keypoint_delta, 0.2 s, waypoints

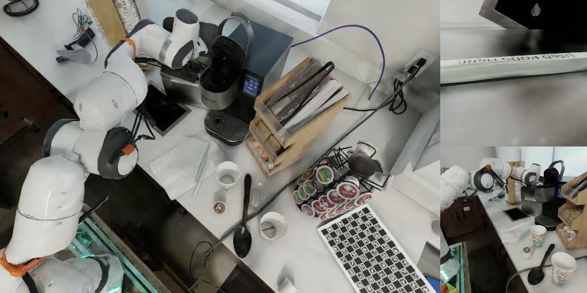R -171 766 724, -20 96 17, -94 -24 24, 62. Camera 1166, 0 89 45, 100 0 0

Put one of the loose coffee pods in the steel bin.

R500476499496499499505501497
